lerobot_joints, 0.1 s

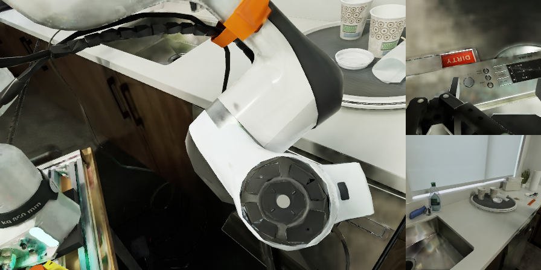R joints -44 22 7 -127 56 140 -105, 497 -257 736, 42 40 -81, -38 89 25, 88. Camera 274 -494 1207, 20 72 -67, 90 -41 -17
{"j1.pos": -44.4, "j2.pos": 22.1, "j3.pos": 7.2, "j4.pos": -126.5, "j5.pos": 56.4, "j6.pos": 139.6, "j7.pos": -104.9, "grip.pos": 100}

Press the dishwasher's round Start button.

{"j1.pos": -44.7, "j2.pos": 20.7, "j3.pos": 7.4, "j4.pos": -128.0, "j5.pos": 57.1, "j6.pos": 140.1, "j7.pos": -106.2, "grip.pos": 100}
